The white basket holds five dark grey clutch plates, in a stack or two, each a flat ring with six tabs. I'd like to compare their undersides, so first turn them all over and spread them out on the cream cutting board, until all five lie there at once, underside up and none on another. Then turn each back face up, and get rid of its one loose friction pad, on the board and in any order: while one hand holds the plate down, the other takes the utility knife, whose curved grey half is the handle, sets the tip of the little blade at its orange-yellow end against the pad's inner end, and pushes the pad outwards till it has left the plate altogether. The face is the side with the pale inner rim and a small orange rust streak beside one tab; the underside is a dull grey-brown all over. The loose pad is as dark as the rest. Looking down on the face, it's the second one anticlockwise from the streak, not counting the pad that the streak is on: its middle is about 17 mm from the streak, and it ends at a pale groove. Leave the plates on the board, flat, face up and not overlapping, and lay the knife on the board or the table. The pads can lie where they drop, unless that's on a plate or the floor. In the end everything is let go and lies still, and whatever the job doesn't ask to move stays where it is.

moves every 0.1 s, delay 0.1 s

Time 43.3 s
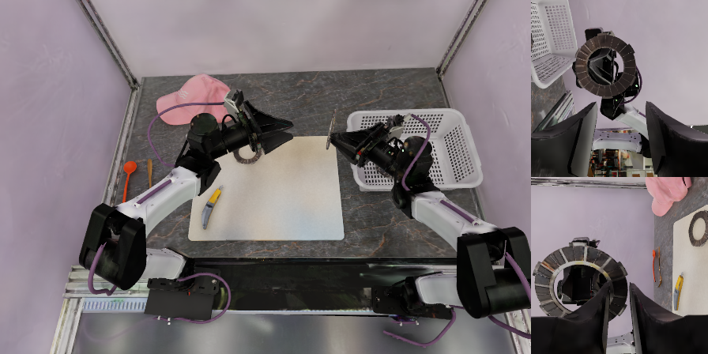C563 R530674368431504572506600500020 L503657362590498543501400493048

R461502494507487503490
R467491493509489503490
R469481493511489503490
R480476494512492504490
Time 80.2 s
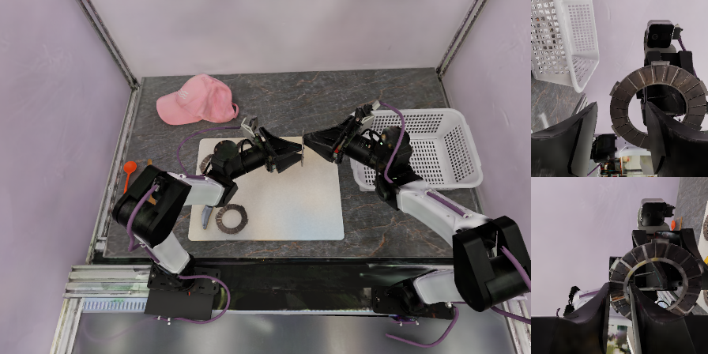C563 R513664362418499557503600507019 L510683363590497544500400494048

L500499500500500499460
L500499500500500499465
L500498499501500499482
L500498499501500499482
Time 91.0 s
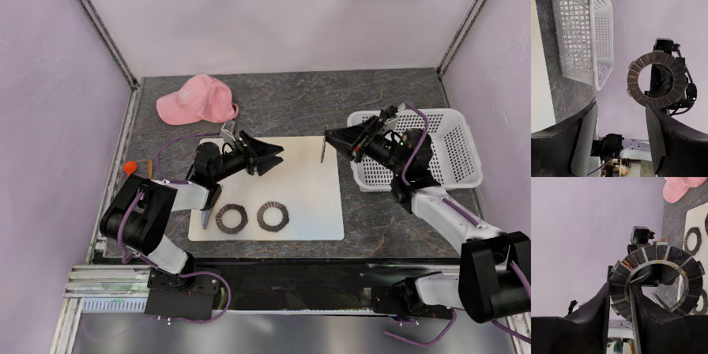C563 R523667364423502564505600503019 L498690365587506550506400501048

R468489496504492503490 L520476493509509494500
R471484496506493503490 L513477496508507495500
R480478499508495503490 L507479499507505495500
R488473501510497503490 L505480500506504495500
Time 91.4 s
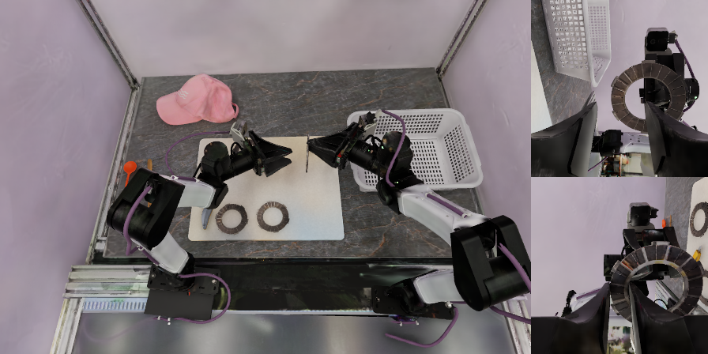C563 R515671362419505558504600498019 L503689363589504545505400499048

R494471504510498503490 L505480500506504495500
R495471505510499503490 L505481499506504496500
R495471504510499503490 L504483499506504496500
R495473504510499503490 L503489497504503498500
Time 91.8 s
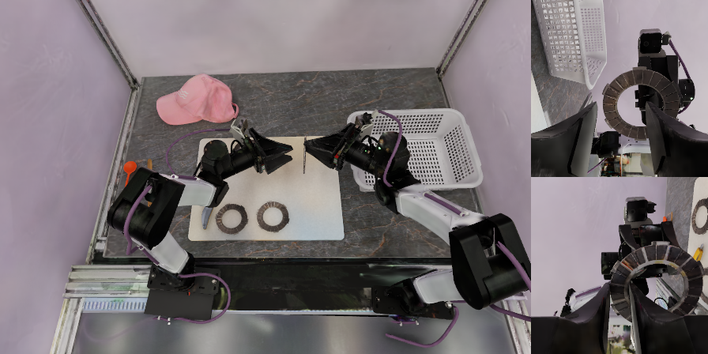C563 R514671362418504558504600499019 L503686364589501545503400496048

R496476503509499503490 L502495496502503499500
R497485501506499502490 L501500497
R498495500
hold
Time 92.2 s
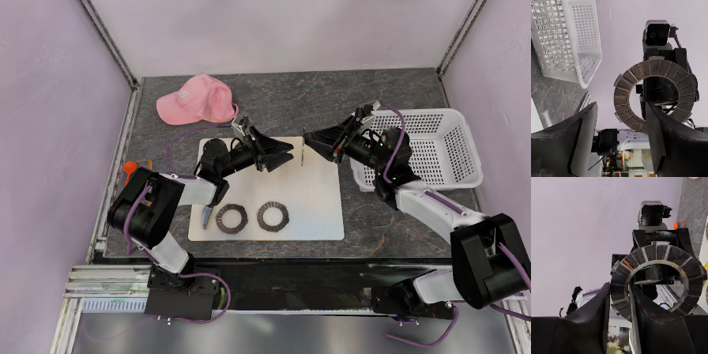C563 R513664363418497557501600507019 L504684363590498543501400493048

R499502499
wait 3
L504500500
L509500500500498501500
L513500500
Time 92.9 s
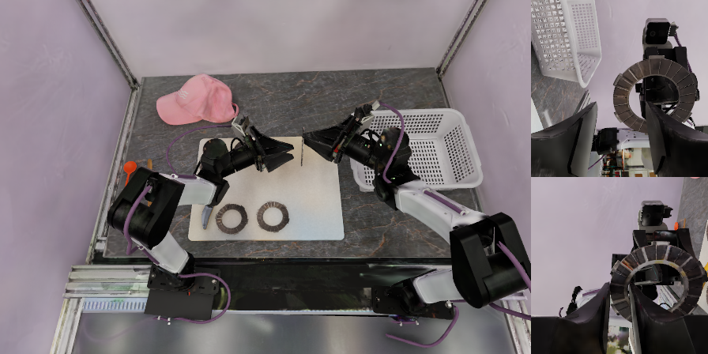C563 R513664363418497557501600507019 L504683363591498542501400493048

L516501500499497501500
L513504502499496501500
L510506505498496502500
L505506506498496502500
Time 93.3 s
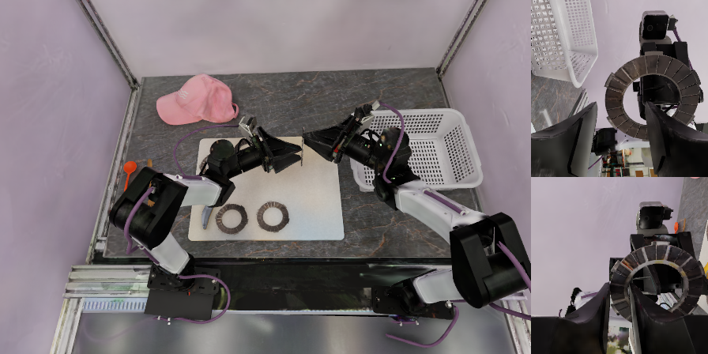C563 R513664363418497557501600507019 L509682361591497541500400492048

L502504507499496502500
L500504506499496502500
L500505505499497502500
L500505504499497502500
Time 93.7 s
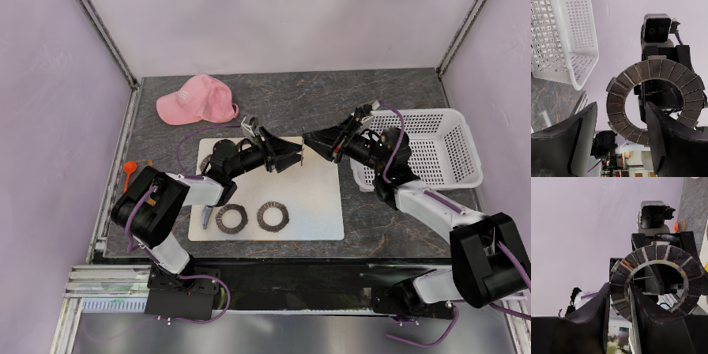C563 R513664363418497557501600507019 L510682362591497542500400492048

L500505504499497502500
L500504503
L499503502
hold
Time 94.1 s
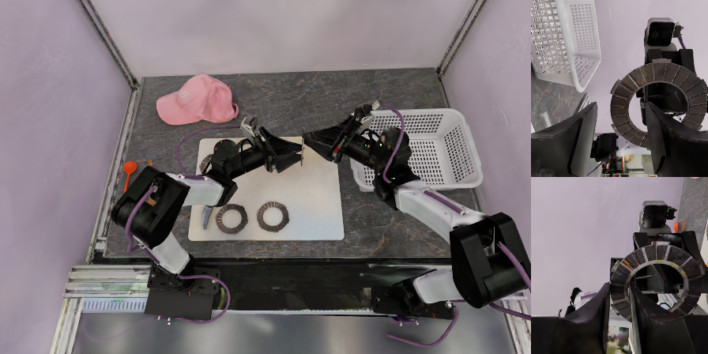C563 R513664363418497557501600507019 L510683363590499544502400494048

hold
hold
hold
L500498499
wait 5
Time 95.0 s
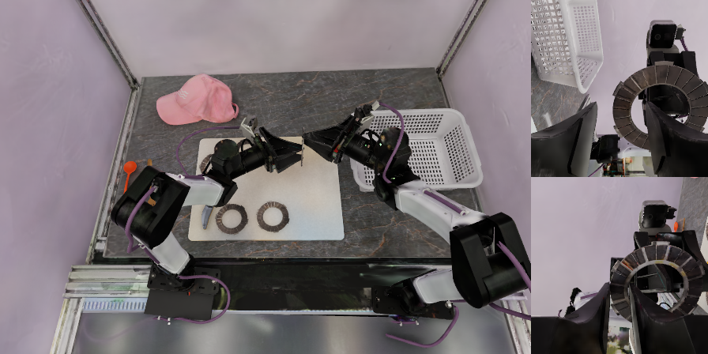C563 R513664363418497557501600507019 L510684363590500545503400494048

L500498499501501499460
L500499499500501499460
L500498499501500499465
L500499499500500499482
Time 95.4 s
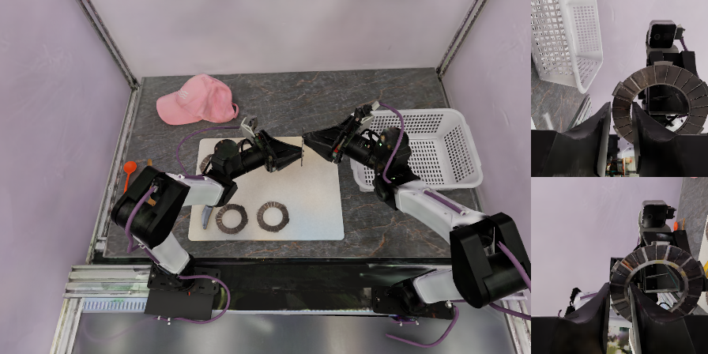C563 R513664363418497557501600507019 L510684363590499545503400494020

L499499500500500499482
L500499499500500499482
R500500500500500500522
R500500500500500500522
R500500500500500500520
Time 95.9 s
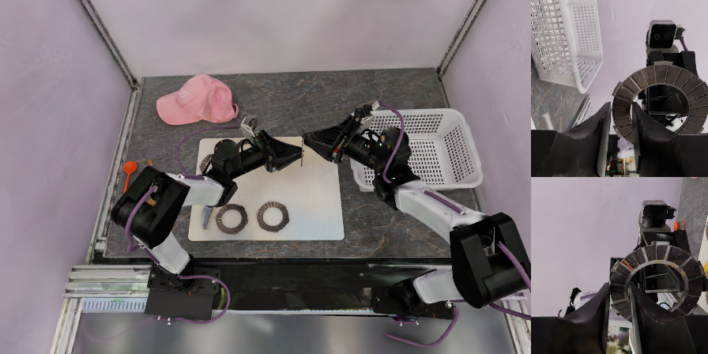C563 R513664363418497557501600507029 L510684363590499545502400494020

hold
hold
L499502500
L499503500
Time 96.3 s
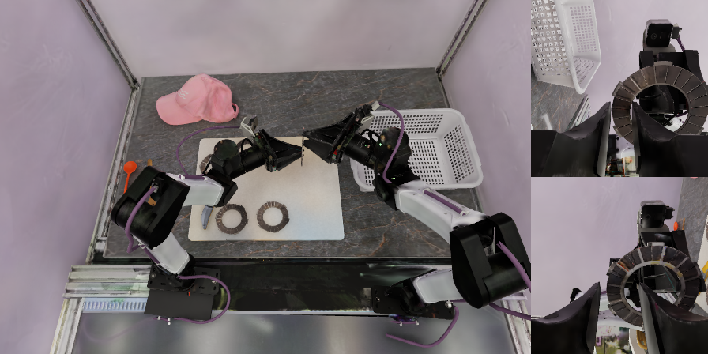C563 R513664363418497557501600507039 L510683363590498544501400493020

R509500499 L493504501499499502490
R517500498 L486505501499499503490
R531500493500499500500 L478512502496495507490
R541503487499497500500 L471518504494492512490
R553509479497494499500 L460533503490487522490
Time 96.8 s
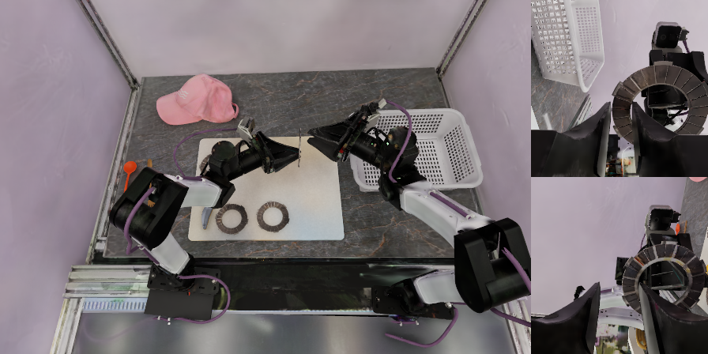C563 R518661362419495558501599510039 L507685363589501546504400496020

R559511472496491499500 L453550503485482531490
R560511470495491500500 L444566499481479542490
R557512469494491500500 L438577494478477549490
R549513478494495500500 L432578488478480555490
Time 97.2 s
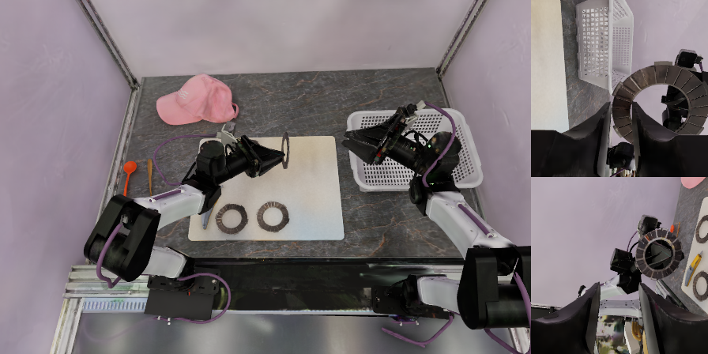C563 R539660358419494558502599513039 L495692363577525559526404506020

R545512488494500501500 L426573484479482558490
R527511492494500501500 L430552487484487555490
R512511494494499502500 L435533490488491551490
R501510494495497502500 L442520493490495548490
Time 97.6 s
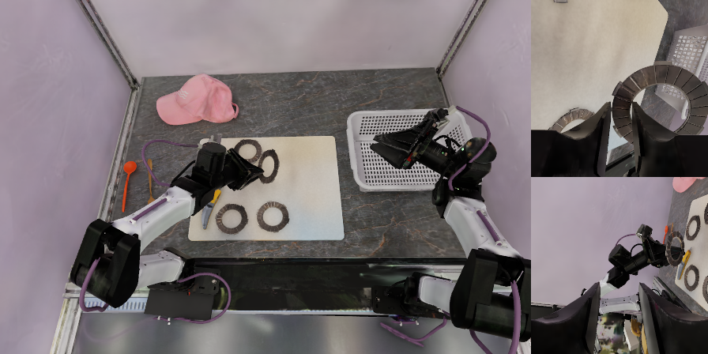C563 R553660356420495560503599512039 L478709360544565562564429529020

R499511495495498502500 L447514493491497546490
R500511496495498502500 L452512496491500544490
R500511497495499502500 L456514497489501543490
R500508498496499501500 L464514502491502538490
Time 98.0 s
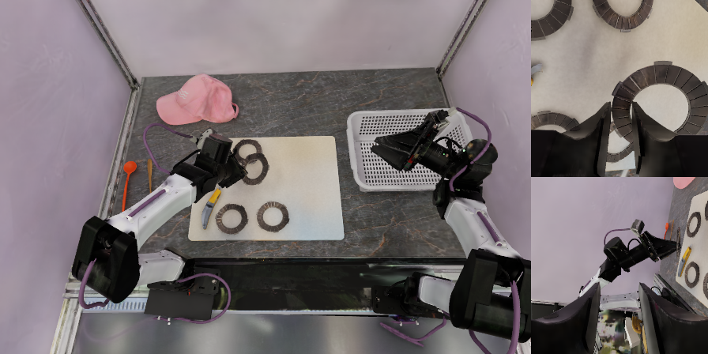C563 R553661355419495559502599510039 L467711362514579560585459534020

R501506500 L472511507493502534490
R501503501 L480515507494503527490
R501503501 L484518507494503522490
R501503501 L488521505495502516490
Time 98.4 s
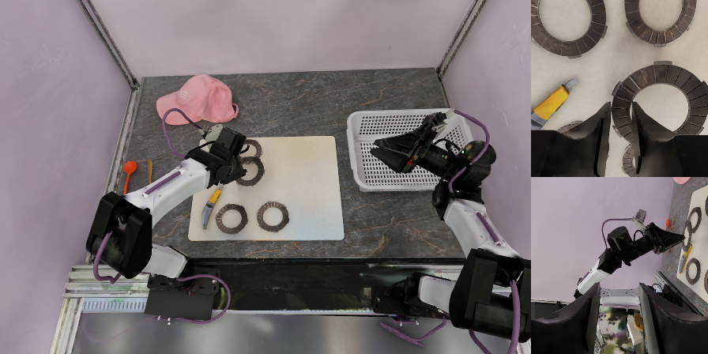C563 R552662354419496558501600509039 L462717365492584554593488533020

R501503502 L492521504496502512490
R501503501 L492520499496501509490
R500503501 L489521493495501509490
L487516491495500508490
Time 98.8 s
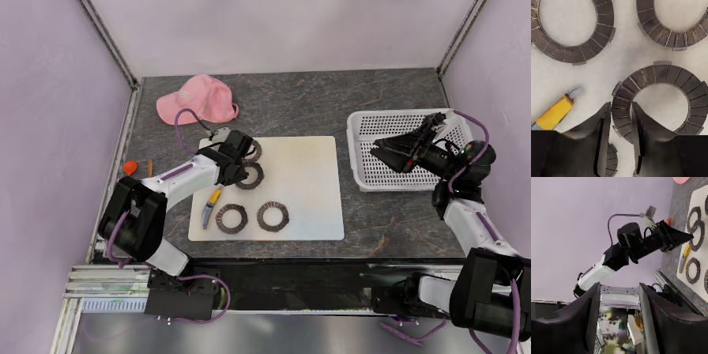C563 R553663354419496558501600508039 L461723365487585551594495533020

L487513490495500508490
L488508492496501507490
L489506493496501507490
L489506493496501507490
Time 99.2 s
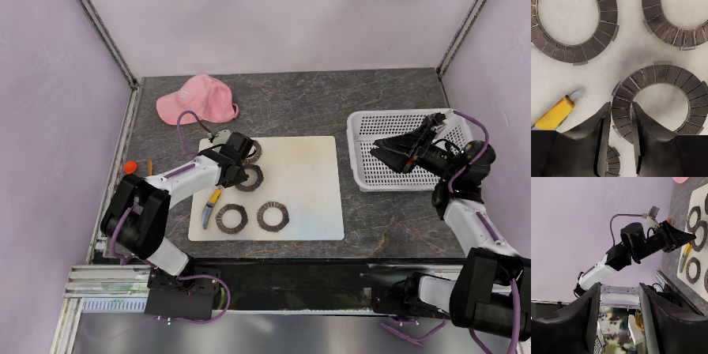C563 R553663354419496558501600508039 L461725364486585550594496533020

L489506492496500506490
L490506492496500506490
L492505493497500505490
L494504494497500504490
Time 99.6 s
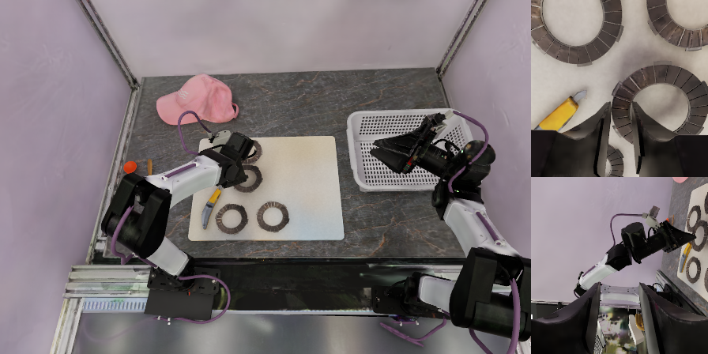C563 R553663354419496558501600507039 L459726364483585549595500532020

L496502495498500502490
L498501497
hold
hold
